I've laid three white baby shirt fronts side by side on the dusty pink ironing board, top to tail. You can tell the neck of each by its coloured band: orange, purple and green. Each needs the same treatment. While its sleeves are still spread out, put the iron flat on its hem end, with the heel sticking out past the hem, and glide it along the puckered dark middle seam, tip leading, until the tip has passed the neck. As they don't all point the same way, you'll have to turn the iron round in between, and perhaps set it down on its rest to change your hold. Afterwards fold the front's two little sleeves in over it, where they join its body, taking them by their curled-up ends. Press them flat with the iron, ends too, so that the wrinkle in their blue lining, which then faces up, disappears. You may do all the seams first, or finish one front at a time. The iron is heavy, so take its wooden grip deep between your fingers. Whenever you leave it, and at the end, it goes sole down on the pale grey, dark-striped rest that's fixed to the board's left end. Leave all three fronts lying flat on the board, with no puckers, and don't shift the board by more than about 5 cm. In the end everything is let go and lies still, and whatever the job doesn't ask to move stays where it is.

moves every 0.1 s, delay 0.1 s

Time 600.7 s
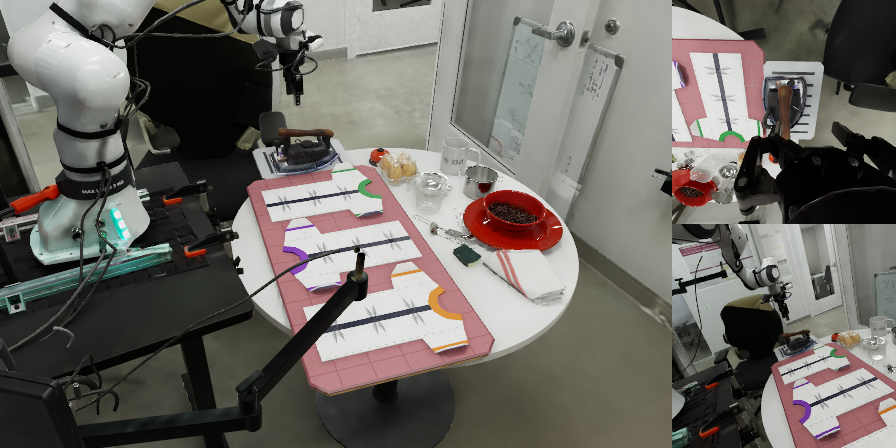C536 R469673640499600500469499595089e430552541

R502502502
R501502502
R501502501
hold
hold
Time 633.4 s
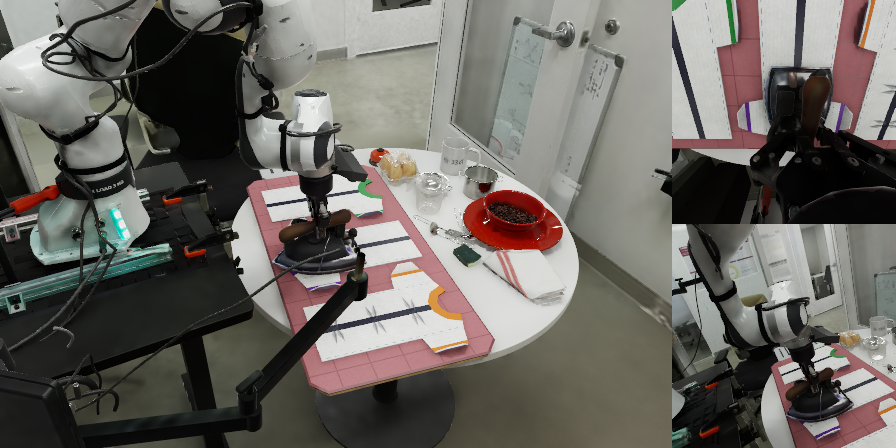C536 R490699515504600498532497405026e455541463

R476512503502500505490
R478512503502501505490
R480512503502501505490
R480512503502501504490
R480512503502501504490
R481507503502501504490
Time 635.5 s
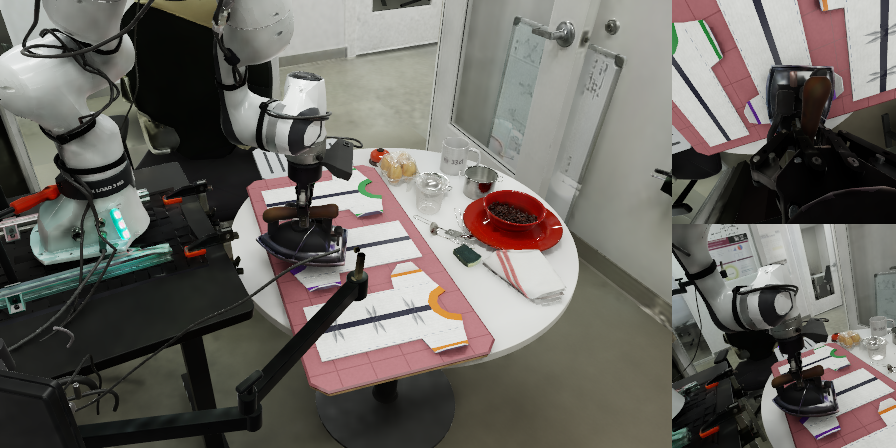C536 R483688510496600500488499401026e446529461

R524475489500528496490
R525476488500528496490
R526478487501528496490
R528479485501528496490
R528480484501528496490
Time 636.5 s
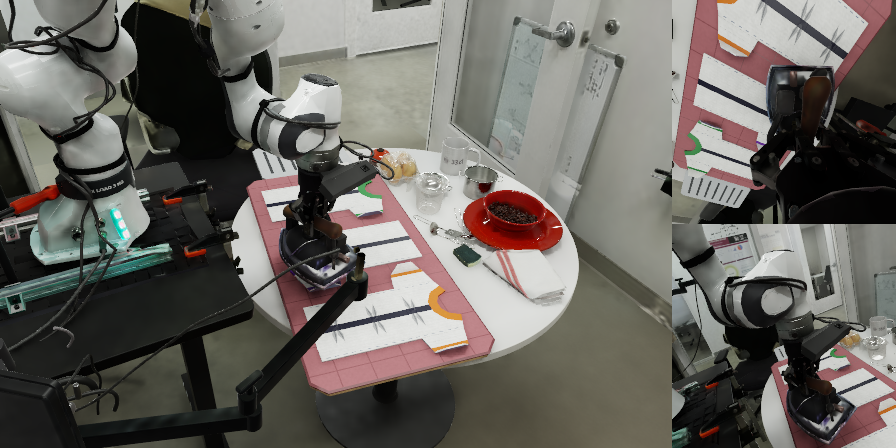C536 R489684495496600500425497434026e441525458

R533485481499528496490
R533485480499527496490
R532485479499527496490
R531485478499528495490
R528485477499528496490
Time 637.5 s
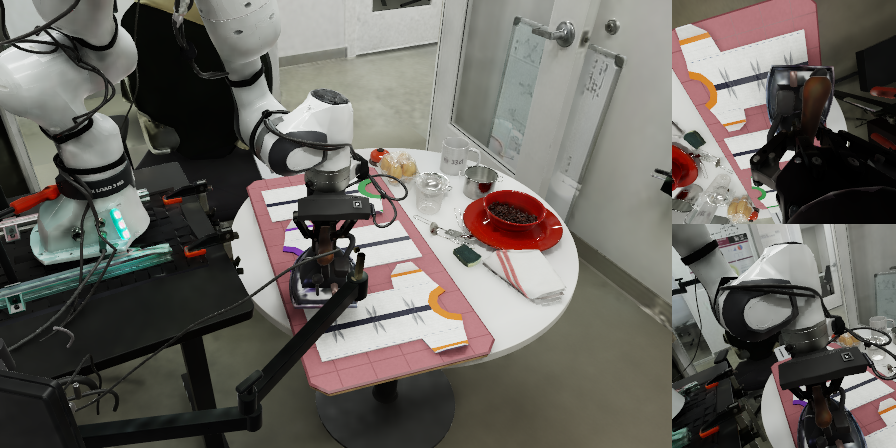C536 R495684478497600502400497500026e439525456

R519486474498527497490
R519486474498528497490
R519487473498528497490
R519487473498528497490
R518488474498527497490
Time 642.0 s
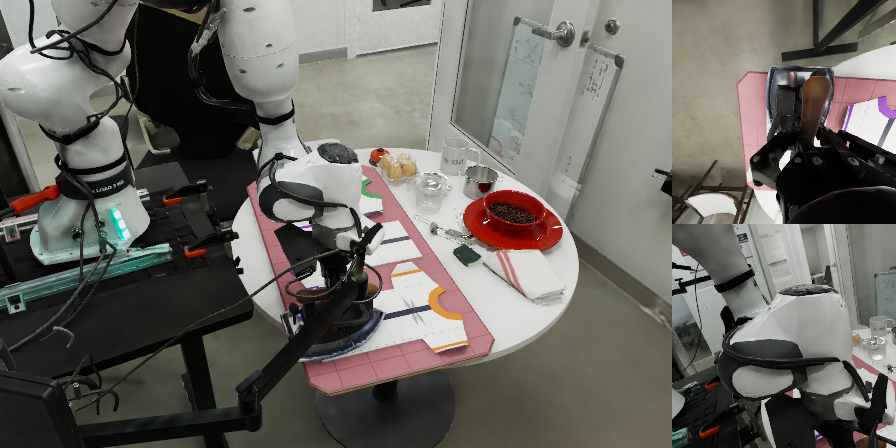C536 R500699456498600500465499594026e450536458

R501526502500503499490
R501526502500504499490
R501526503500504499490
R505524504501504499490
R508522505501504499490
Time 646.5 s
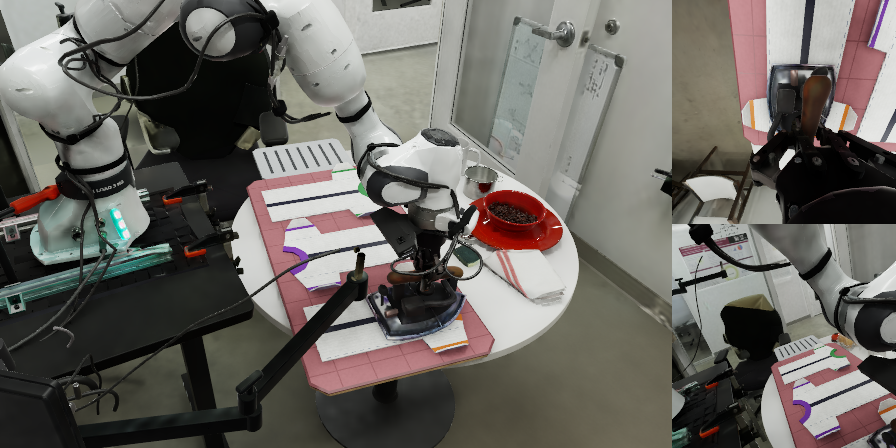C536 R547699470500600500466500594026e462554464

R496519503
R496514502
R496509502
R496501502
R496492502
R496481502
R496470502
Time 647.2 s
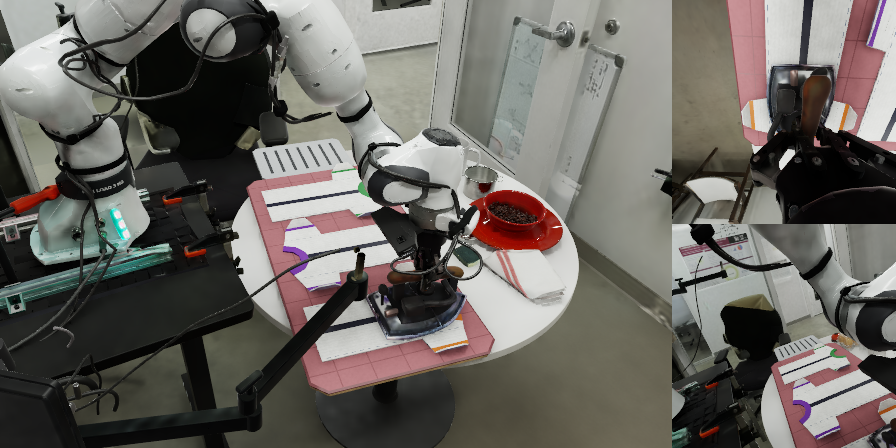C536 R547699471500600500468500595026e462553465

R495458503
R494447503
R488443511
R481444521
R476453523
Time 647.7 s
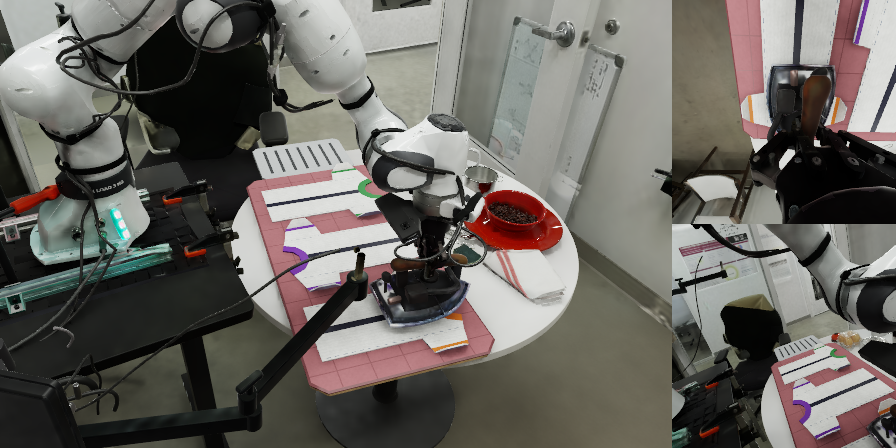C536 R549690475500600501468499595026e460549466

R469463530
R466471534
R466475538
R472476528
R475476529
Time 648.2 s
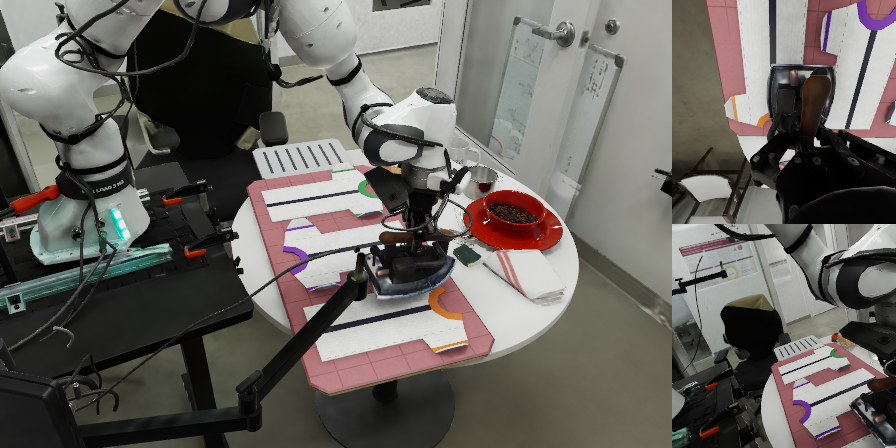C536 R541686490497600502468497595026e457542471

R477476529498500497490
R477476532498500497490
R480477526498500496490
R479478528498500497490
R478478529498500496490
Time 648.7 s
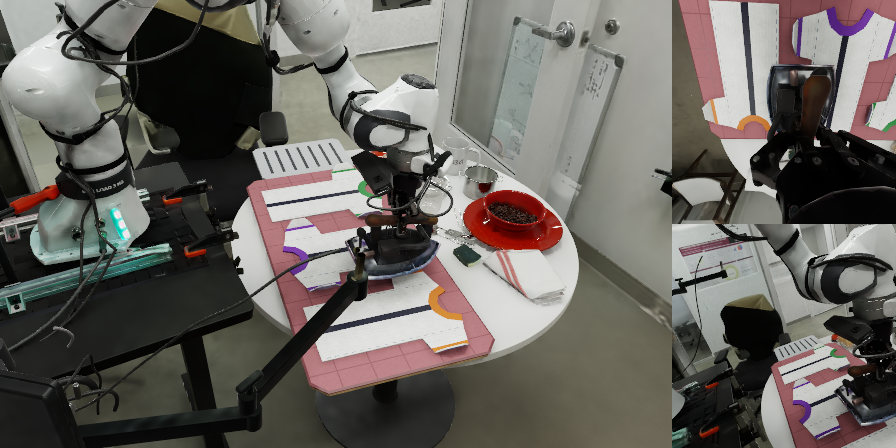C536 R535685504496600502468497595026e456540477

R477478532498500496490
R481478524498500496490
R480478526498499496490
R480477527498499496490
R479477530498500496490
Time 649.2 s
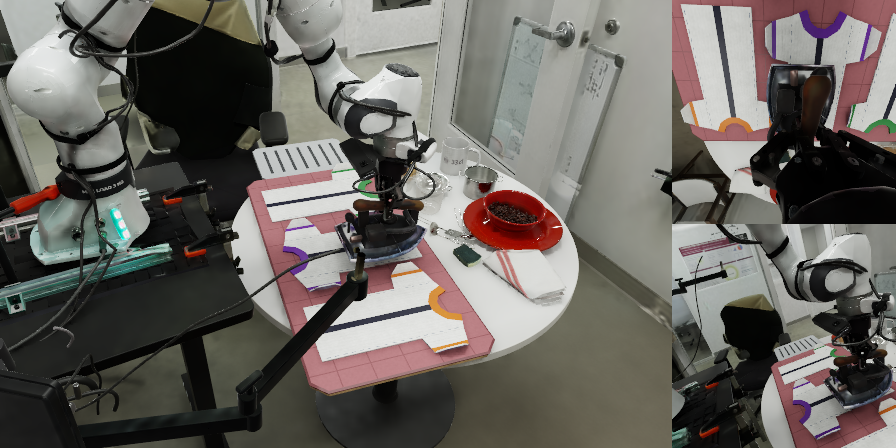C536 R528685518496600502468497595026e455538484

R482478523498500496490
R482478526498499496490
R481478527498499496490
R480478531498499496490
R484478524499499496490
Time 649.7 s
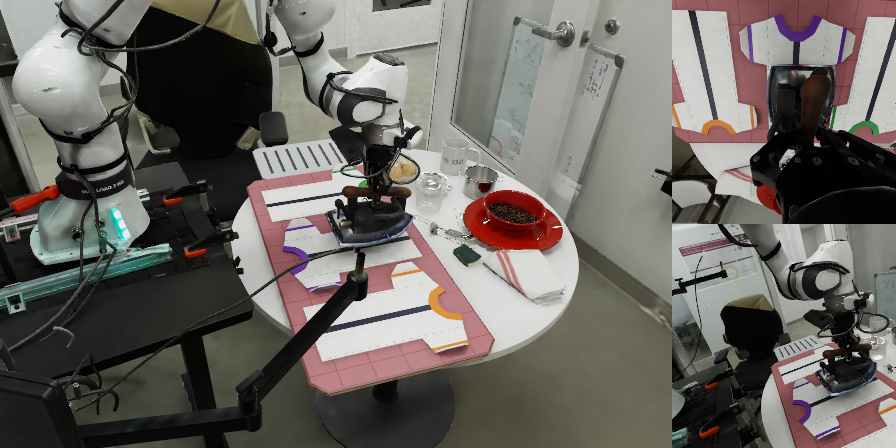C536 R522685531496600501469497595026e454537490

R483478526499499496490
R482478527499499496490
R481479531499499495490
R484479524499499495490
R483479527499499495490
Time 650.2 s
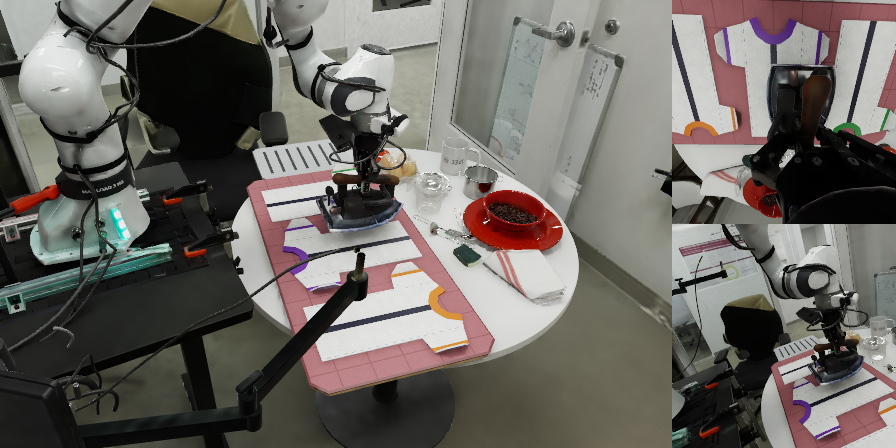C536 R516685545496600501469497595026e452537497

R483479529499499496490
R482479532499499496490
R486479525499499496490
R487479527499499496490
R488479529499499496490
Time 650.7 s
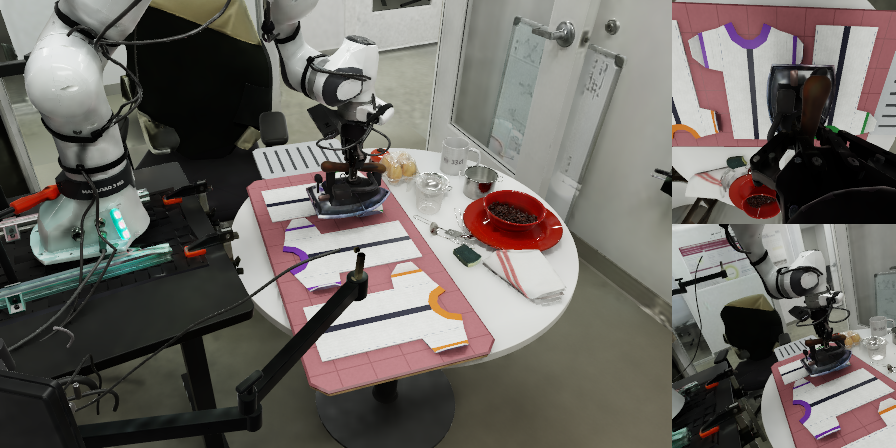C536 R509685558496600501469497595026e450537503

R488480534499499496490
R492480527499499496490
R491481530499499496490
R490483532498499497490
R489484536498499497490
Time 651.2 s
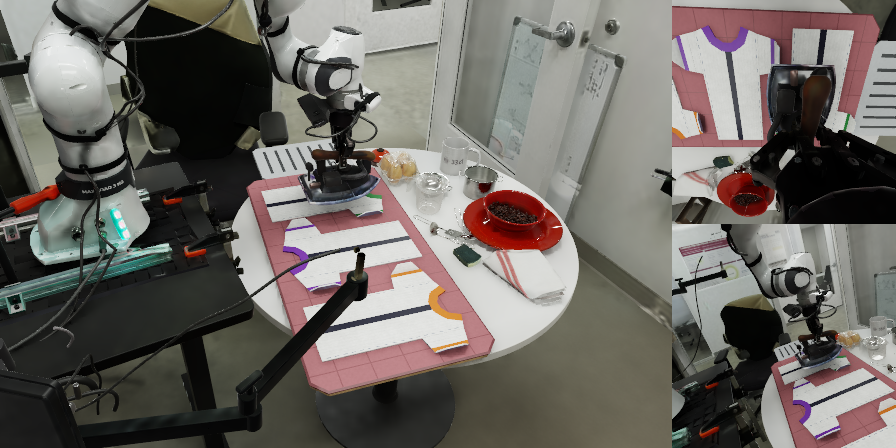C536 R503683571497600502469497595026e447537509

R493486529498499497490
R492487531498499497490
R492487533498500497490
R491487536498500497490
R494487529499499497490
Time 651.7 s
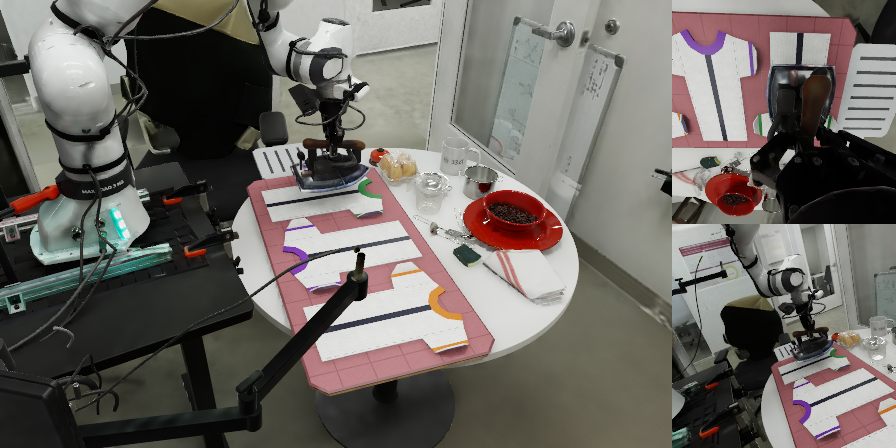C536 R496683585497600501469498595026e445539516

R494487532499499497490
R493487534
R492487537
R495487531
R494487534
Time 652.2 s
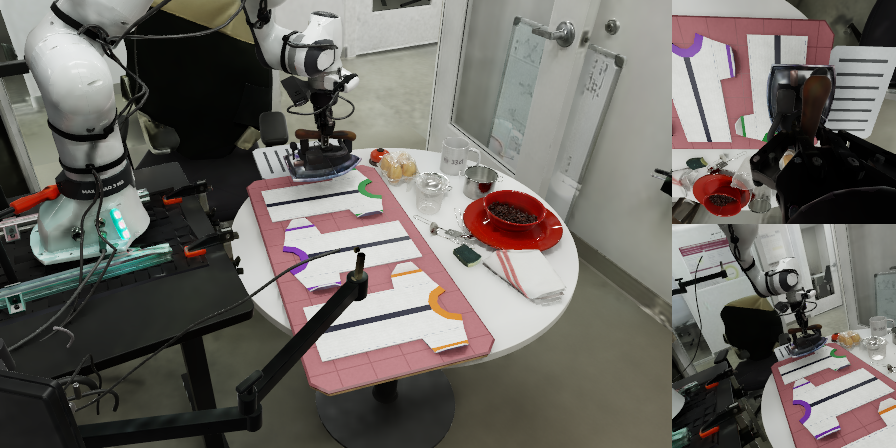C536 R490683599498600501469498595026e443542522

R493488535
R492488539
R496488532
R495488534
R494488536
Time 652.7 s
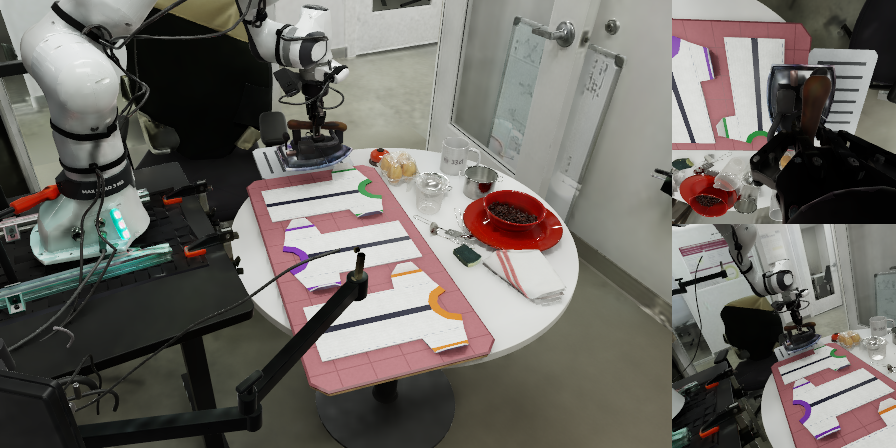C536 R484683612498600501468498595026e440546529

R493488540
R496488533
R495490536
R495493538
R494495541
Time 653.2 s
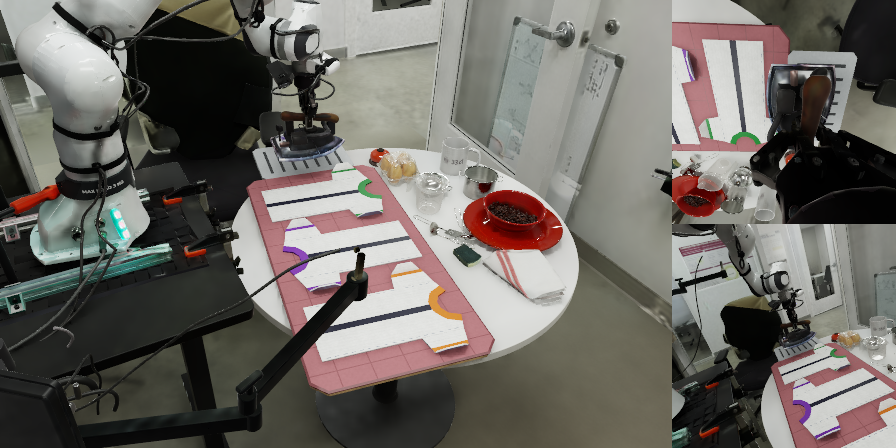C536 R478683625498600501468498595026e438552535

R498495532
R498502533
R499508532
R502508526
R504515521
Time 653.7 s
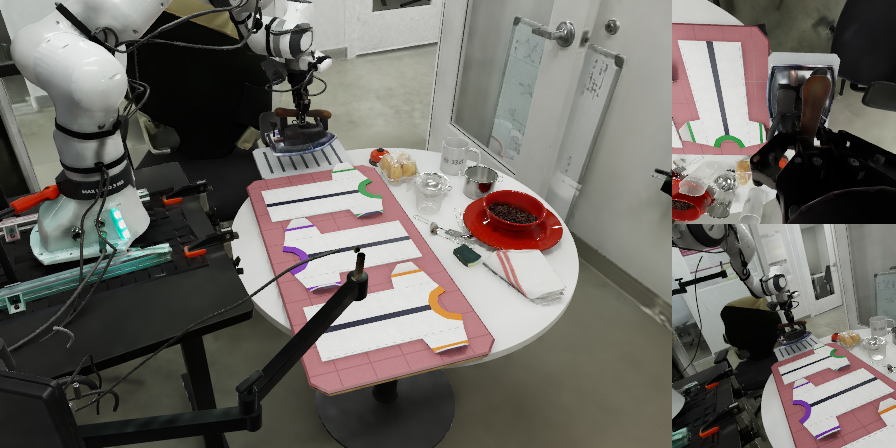C536 R473687637498600501468498595026e435561541

R507519516
R510514510
R512513506498500497490
R514510503498500497490
R514507502499499496490
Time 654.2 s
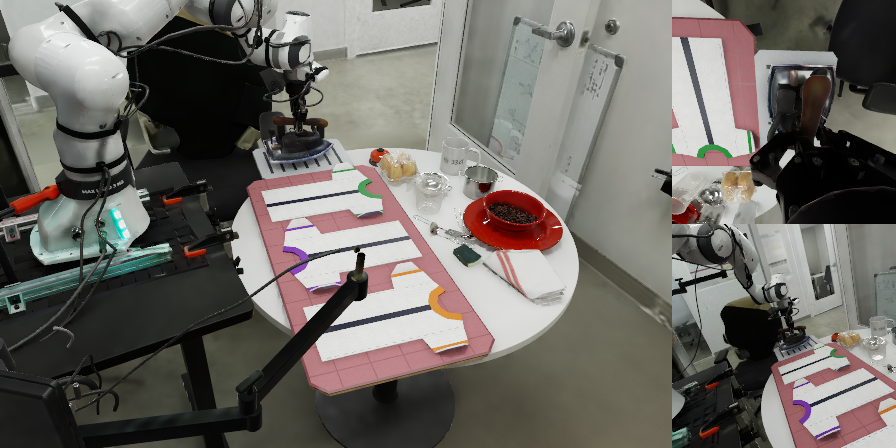C536 R471696641496600501469498595026e434570545

R513505501499499496490
R512502501499499496490
R512500502499499496490
R512500502499499496490
R511502501499499496490
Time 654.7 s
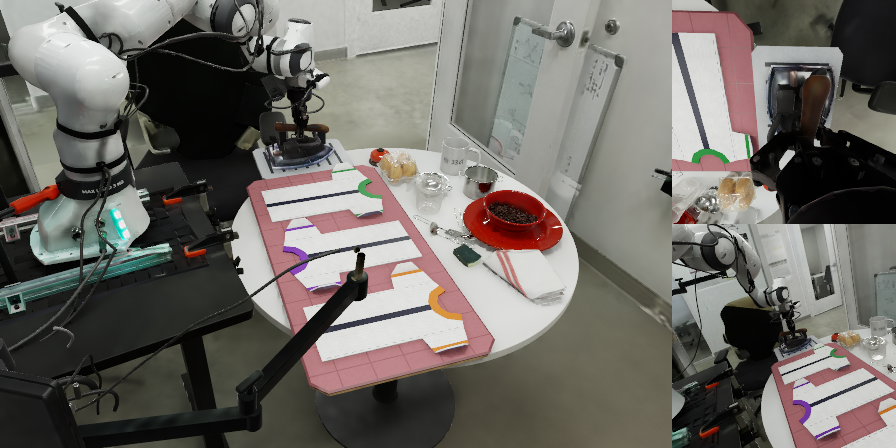C536 R472700641496600501469498595026e434575545

R510504500499499496490
R510504499499499496490
R510504498499499496490
R510504498499499496490
R510504498499499497490
R511504498499499497490
R511504498499499497490
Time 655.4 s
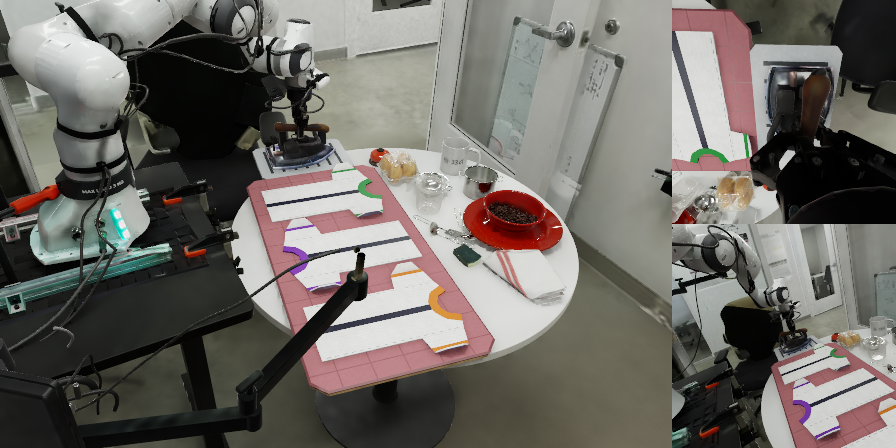C536 R472700642497600501469498595026e434576546

R510504497499499497490
R509504497499499497490
R508504496499499497490
R506504496
R505504496
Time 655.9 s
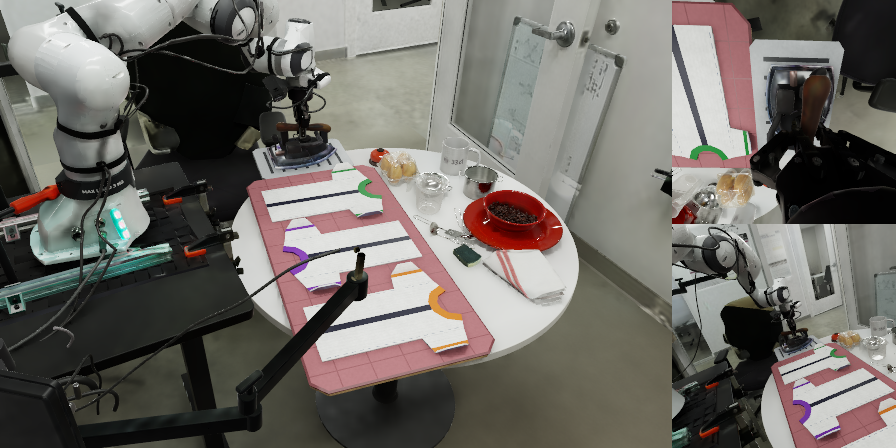C536 R474700642499600501468499595026e434576546

R503504496
R502504496
R501504496
R501504496
R501504496499500500536
R501504496499500500536
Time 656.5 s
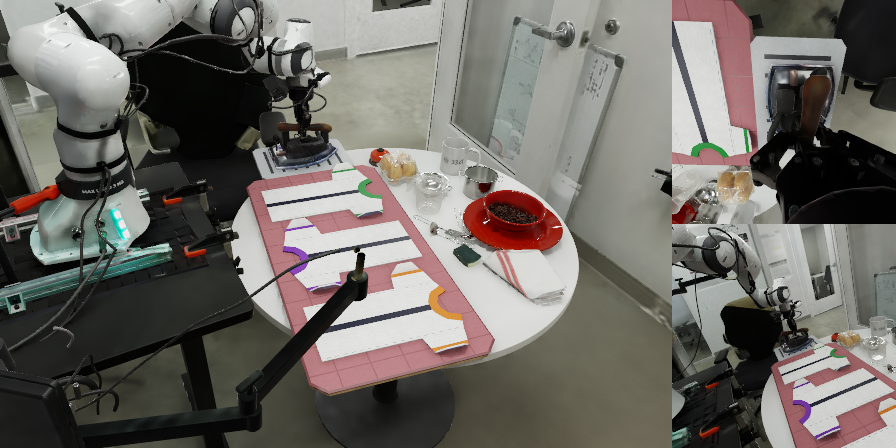C536 R474700642500600501468499595026e434576546

R501504496499500500536
R495507495499500501527
R488510494499500502518
R487510494499500503508
R489508495
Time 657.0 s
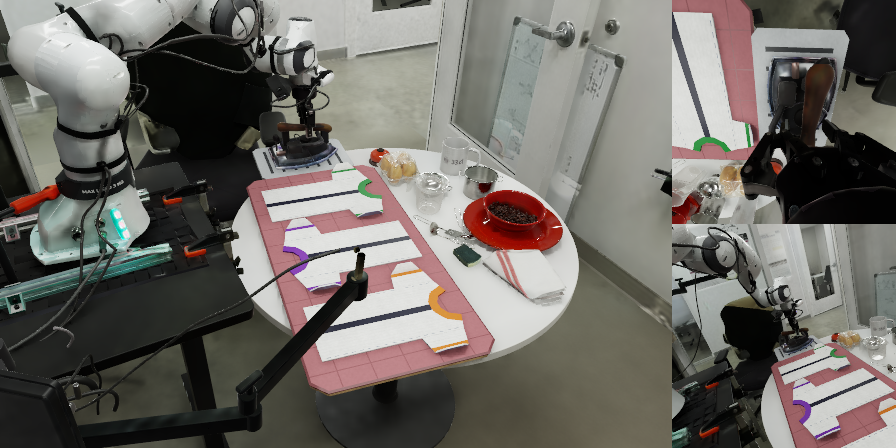C536 R476700642501600500468500595062e434577546

R492505497
R495502499
R497499501
R498498502
R499498501
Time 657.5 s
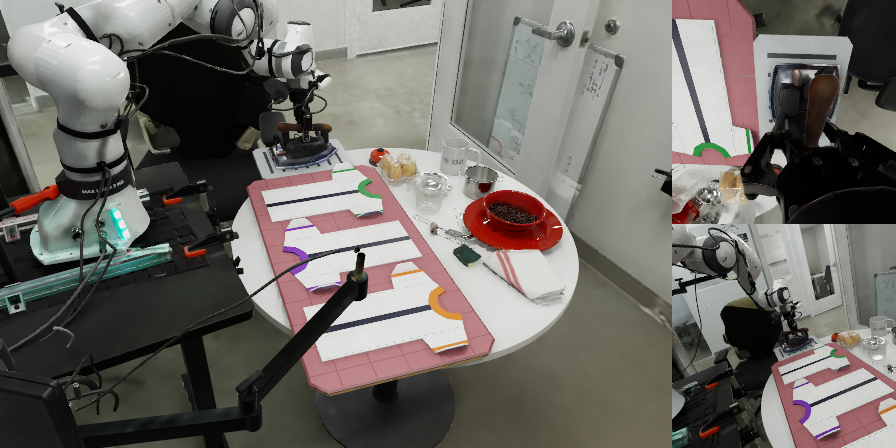C536 R475702641500600499468501595062e434577546

hold
R500492500
R500485500
R500474500
R499466499
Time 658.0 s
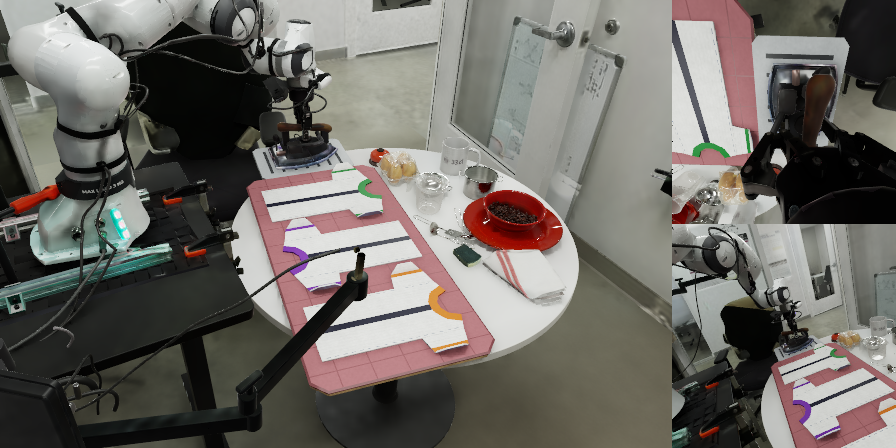C536 R475699642500600501468499595062e434575546

R499457497
R498451494
R497453492
R496456490
R495471490
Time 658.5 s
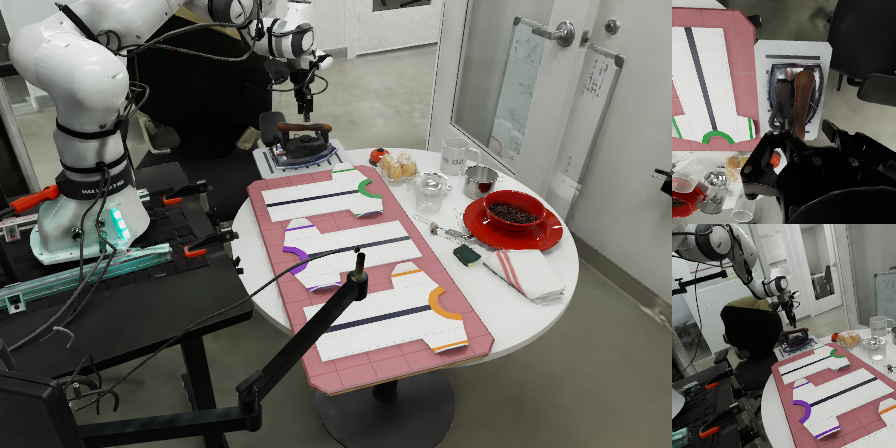C536 R476684644501600503468498595062e434566544

R495484490
R495494490
R496498492
R497499493
R499497495
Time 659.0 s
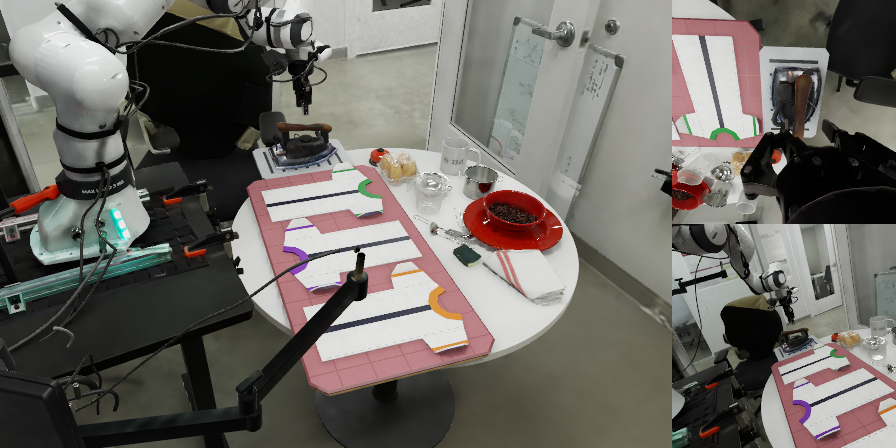C536 R475681642500600501468499595062e434561543

R500496497
R500496499
R500498500
hold
hold
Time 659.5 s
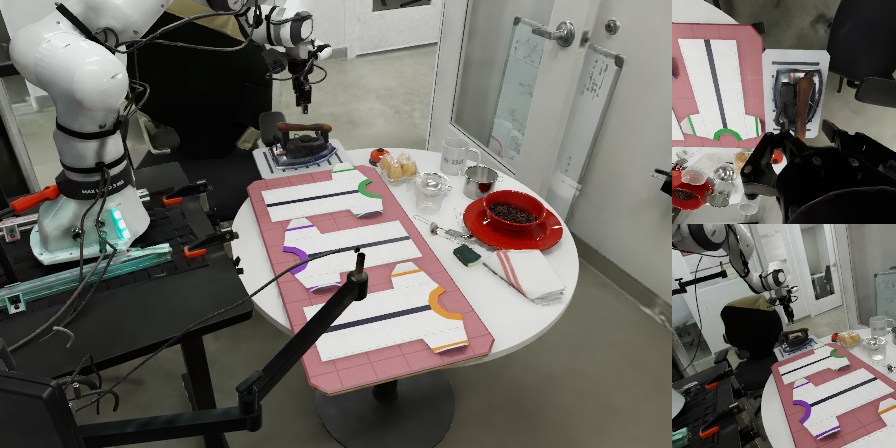C536 R475680641499600500468500595062e434560542

hold
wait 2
R508503496500500499483
R516505491500500499483
R527508483500500499485
R537511477500500499495
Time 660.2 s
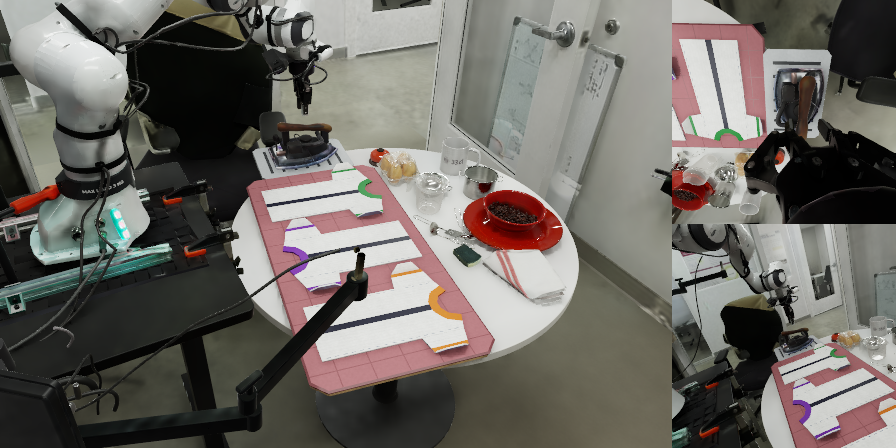C536 R477680639499600500470500595044e435560541

R534510480
R536512480
R536513480
R539515479
R531514486502498498500
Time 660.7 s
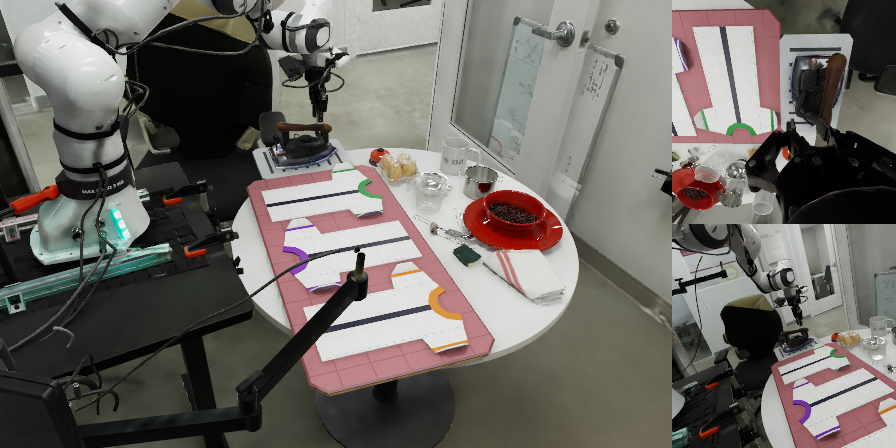C536 R489683629499600498471501596044e440561538

R532518487502498498500
R533521487502498498500
R538525486503498498500
R533522491503498498500
R529531497503499498500
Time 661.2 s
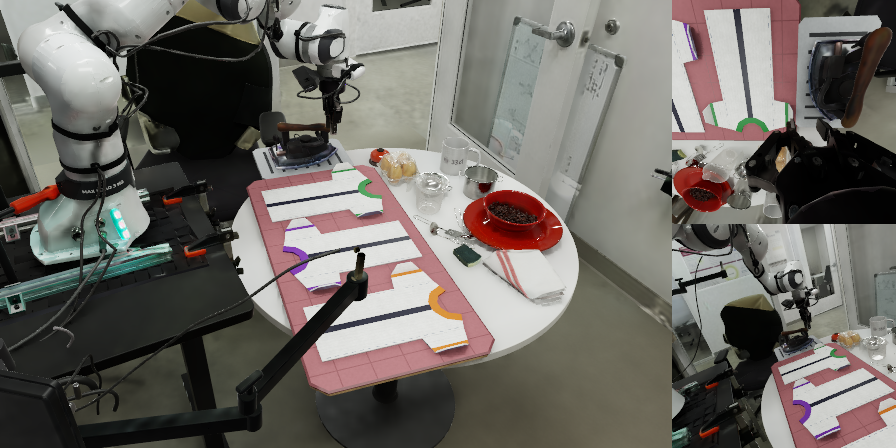C536 R499688620498600497472502596044e444564535

R523540502503499497500
R520548505503498497500
R517541508503498497500
R516539509503498497500
R515535511503497496500
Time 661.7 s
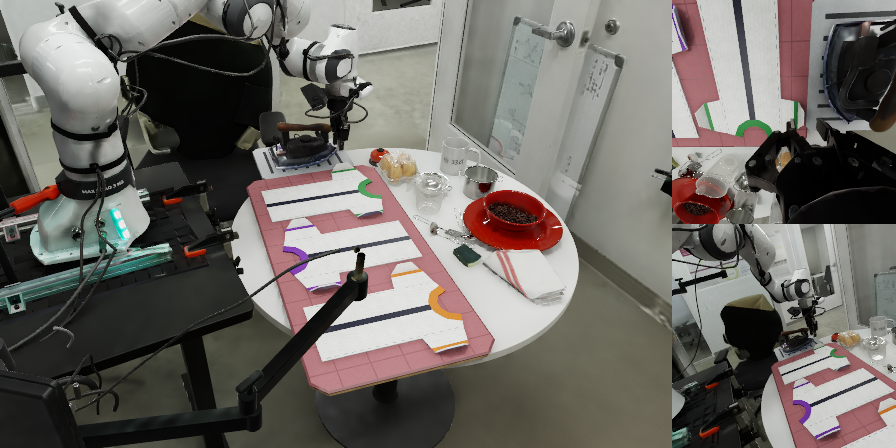C536 R502700617497600498473501596044e447572534

R514533512503497496500
R513527511502497496500
R512524511502497496500
R512522511502497496500
R512520511502497495500
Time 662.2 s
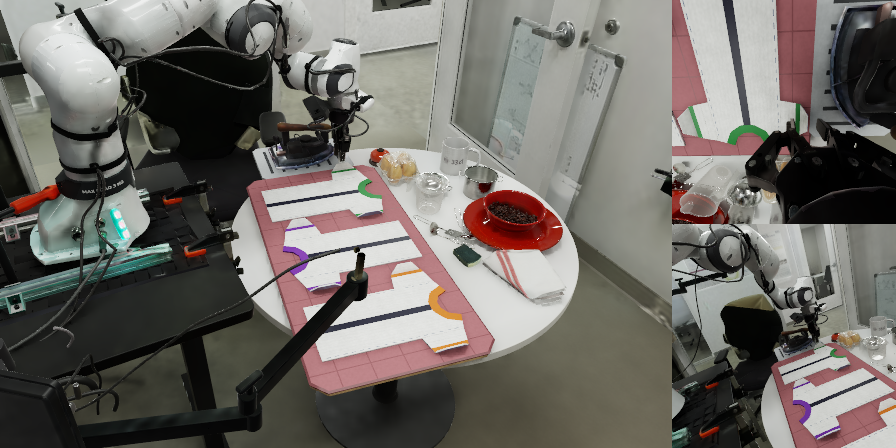C536 R503707617496600498473500596044e447580535

R511518510502497495500
R511518510502497495500
R511517509502497495500
R511516509501497495500
R511515509501497496500
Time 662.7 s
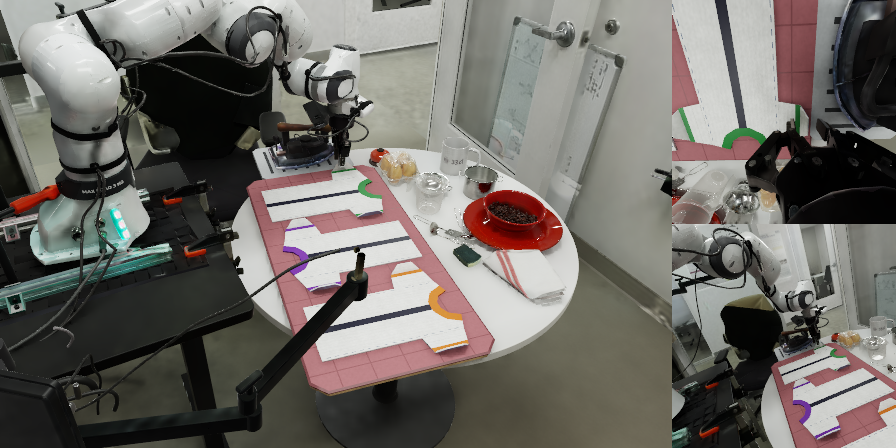C536 R503711618496600499473500596044e447583535

R511515509501497496500
R511513508501497496500
R510511507501497496500
R509509506501497496500
R509507506501497496500
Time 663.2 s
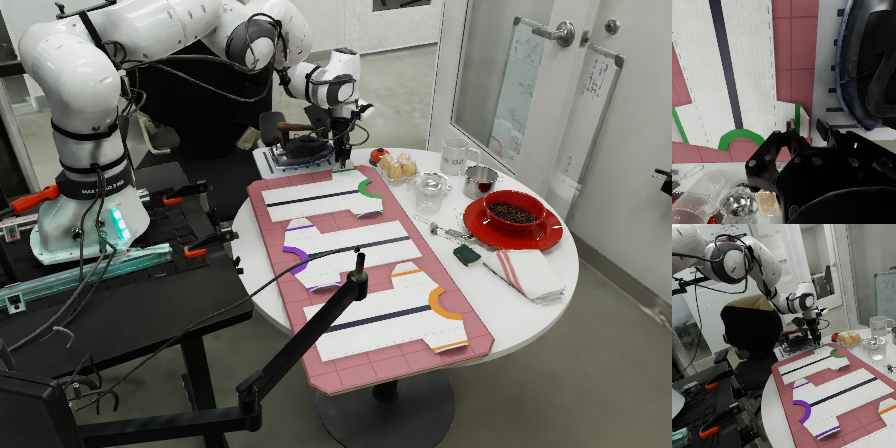C536 R504713618497600499473500596044e447586536

R509507506501497496500
R509507506501497496500
R508506506501497496500
R506505505501498497500
R504503504
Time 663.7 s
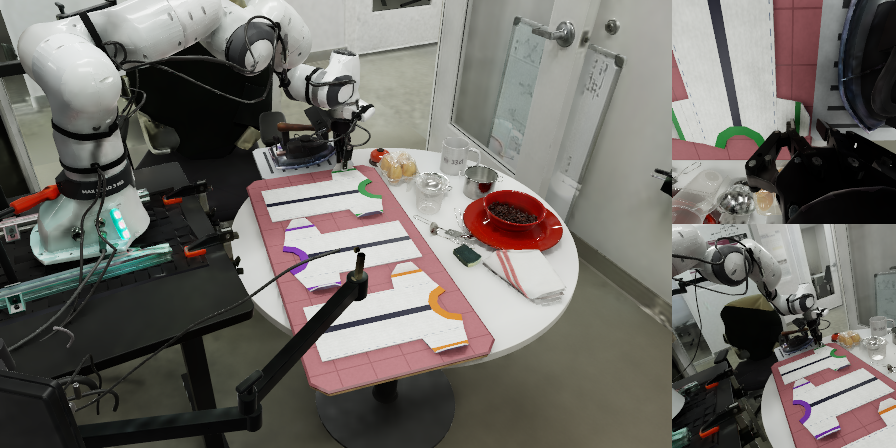C536 R505715619499600500471500596044e446588536

R502501502
hold
R501498499
R500498498
R499499498
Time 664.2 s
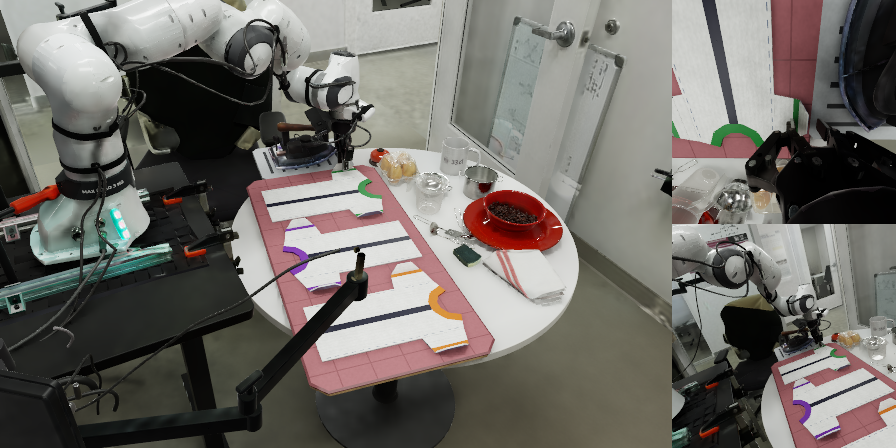C536 R506715620501600500471500596044e445590537

R499499498
R499499498
R499499498
R499499498
R499499498
R499499498
R499499498
R499499498
R499499498
R499499498
R498499499
R498498500
R499498500
R499498500
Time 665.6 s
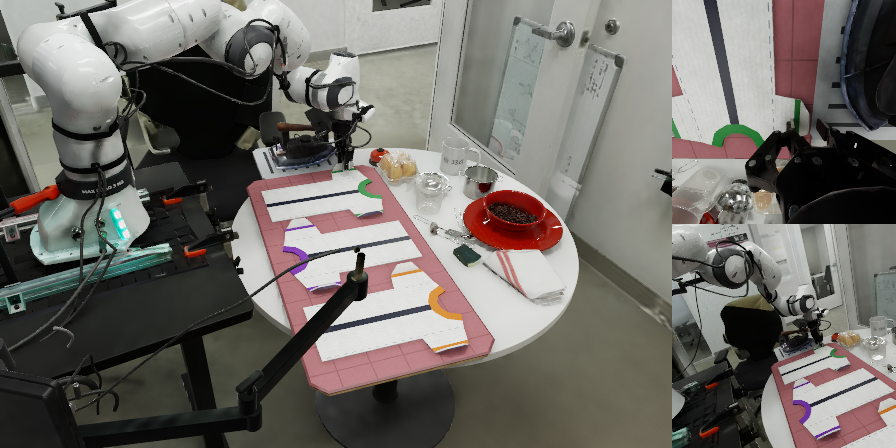C536 R506715620500600500471500596044e445589537

hold
hold
hold
hold
hold
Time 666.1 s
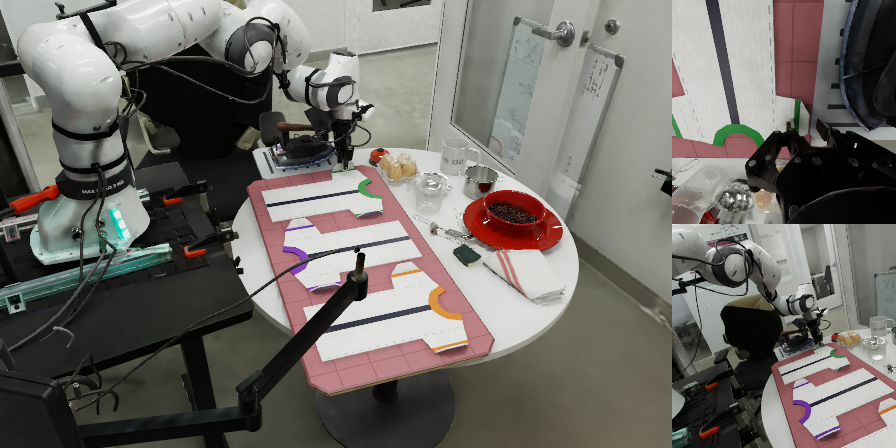C536 R506715620500600500470500596044e446589537

R501501498500500500478
R502500496500500500478
R502500496500500500460
R501500497500500500469
R500499498500500500479
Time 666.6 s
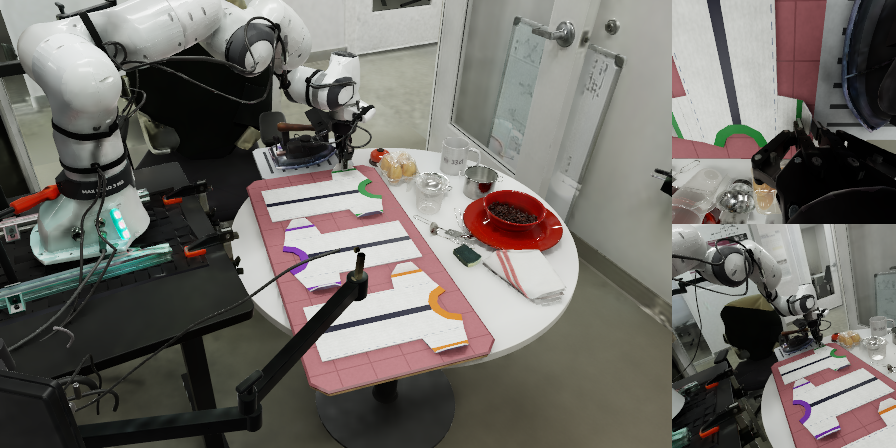C536 R506715619500600500471500596011e446588536

R500500499500499500489
R500500500
hold
hold
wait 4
R500495500
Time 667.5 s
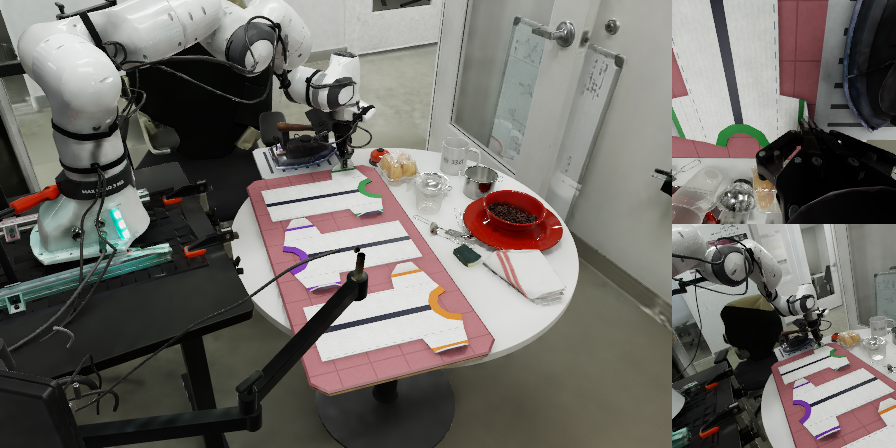C536 R506715618500600500470500595004e446587536

R500490499
R501482496
R502475493
R503472487
R504472482
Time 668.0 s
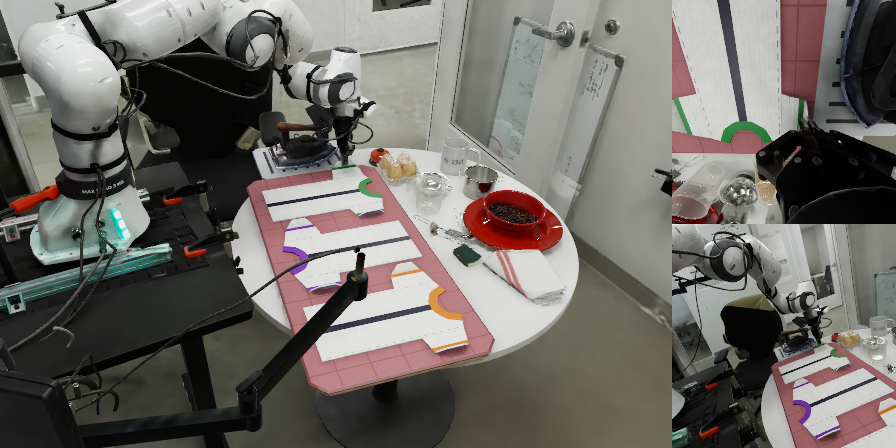C536 R507710617500600500470500595004e447583535

R504476475
R504481471
R505489468
R505495467
R504503468
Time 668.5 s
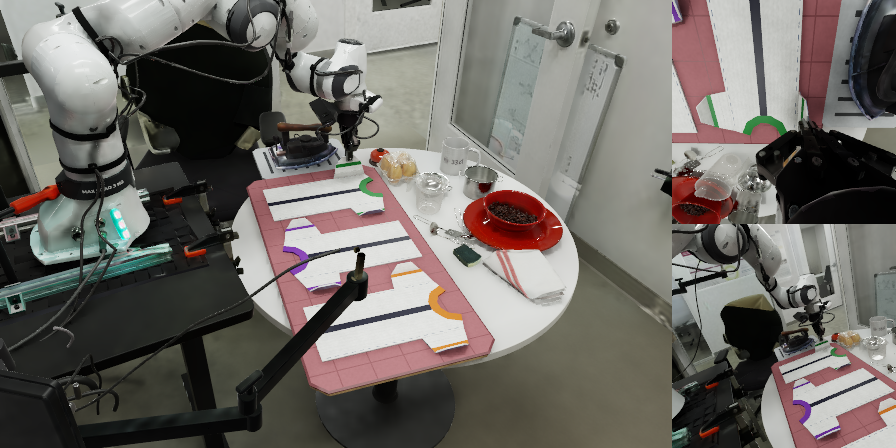C536 R511704608500600500470500595004e450573531

R504508472
R502508480
R502509486
R503508490
R503506494
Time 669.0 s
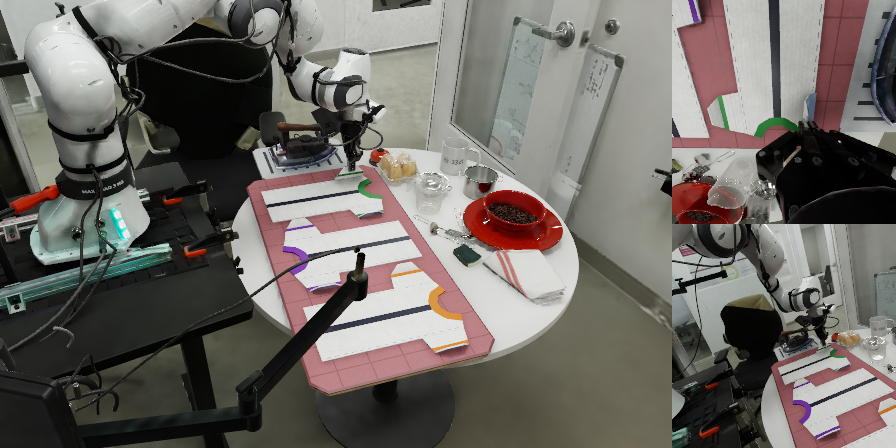C536 R511707600499600500470499595004e453571527

R503504496500501499540
R503502498500501499540
R503502499500501499538
R504501500500501499529
R504501500500501499519
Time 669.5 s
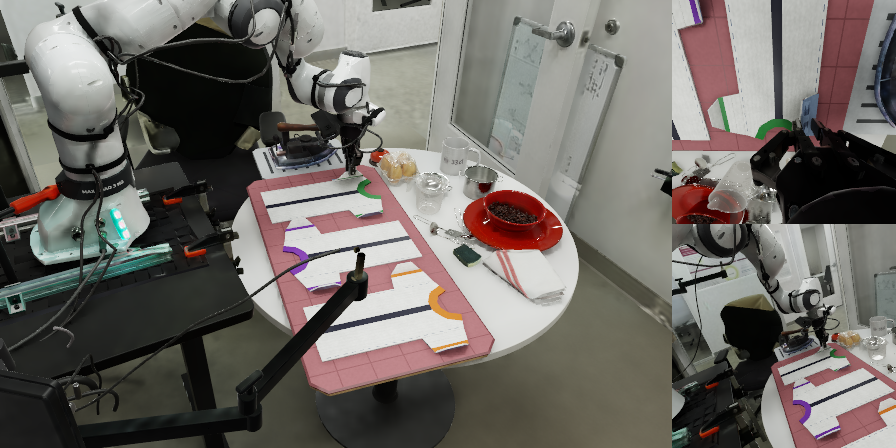C536 R511708599499600500470499595034e453571527

R504501500499501499510
R504501500
R503501500
R502500502
R501500503
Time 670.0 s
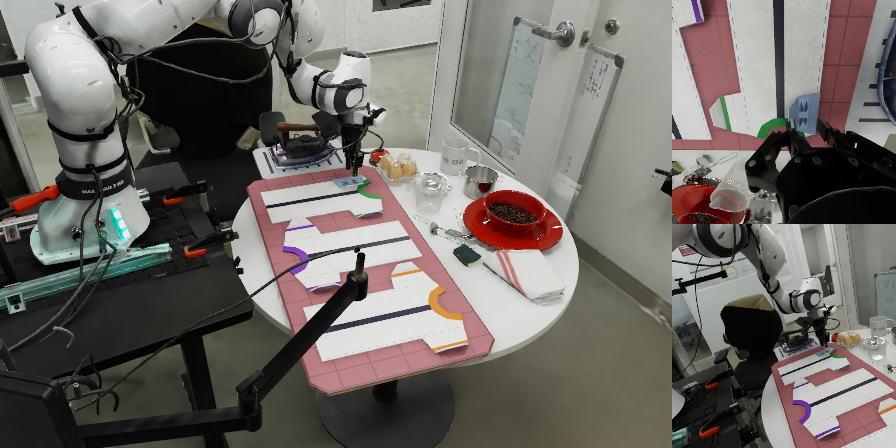C536 R512708598500600500470500595044e453571527

R501500503
R501500503
hold
R500492501
R499484500
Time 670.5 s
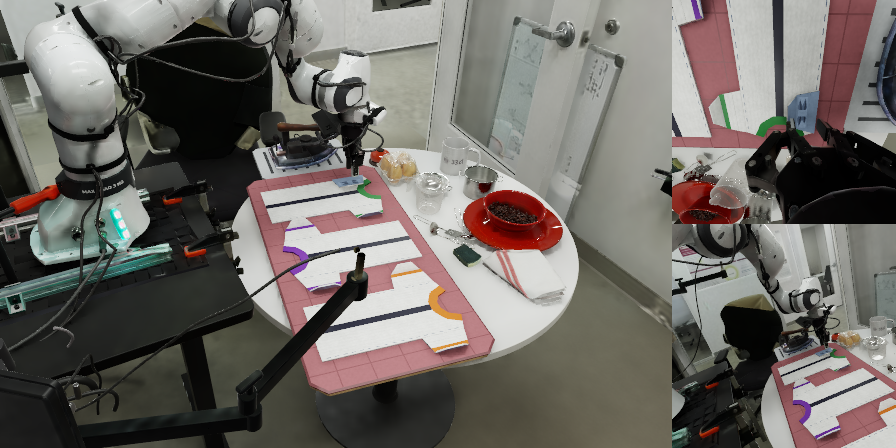C536 R512707600501600500470500595044e452570527

R499485499
R497487498
R495491496
R493495494
R492496494
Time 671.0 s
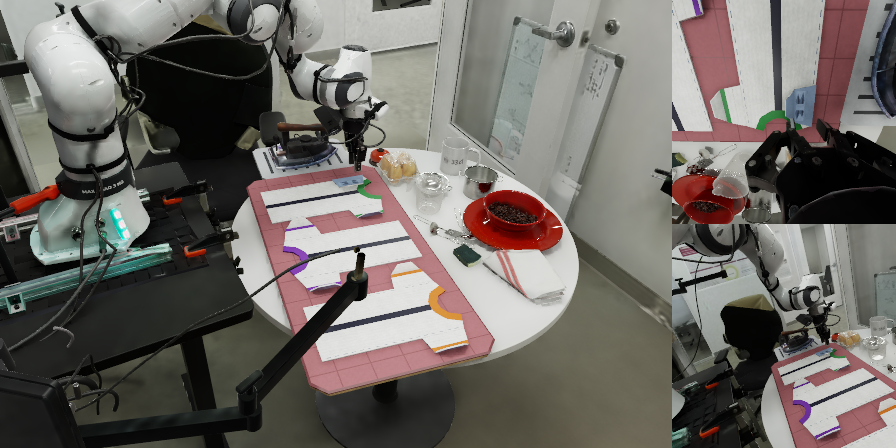C536 R514704601502600501470500595044e452569527

R492497494
R492496495
R494496496
R495497498
R497498499
